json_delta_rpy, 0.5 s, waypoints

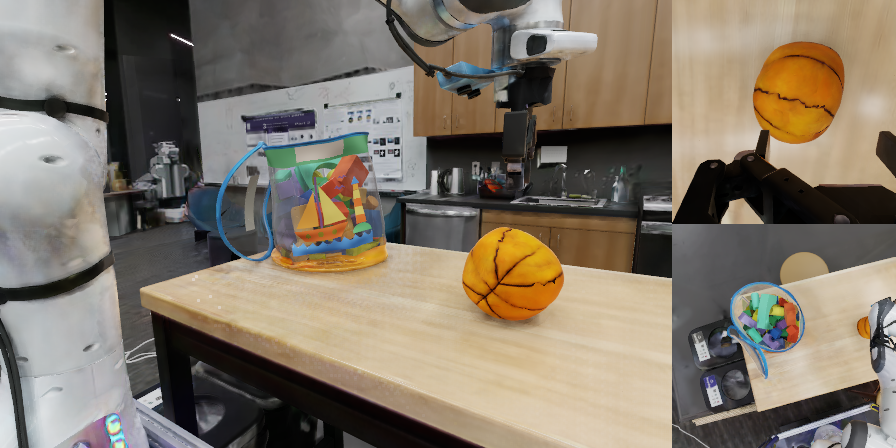R 456 -376 199, 2 1 -100, 100 4 2, 87. Camera -173 -472 259, 82 54 -18, 55 -84 -3

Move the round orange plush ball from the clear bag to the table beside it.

{"arm": {"position": {"x": -4.6, "y": -0.9, "z": 4.6}, "rotation": {"roll": -0.4, "pitch": 1.2, "yaw": -0.4}, "grip": 1.00}}
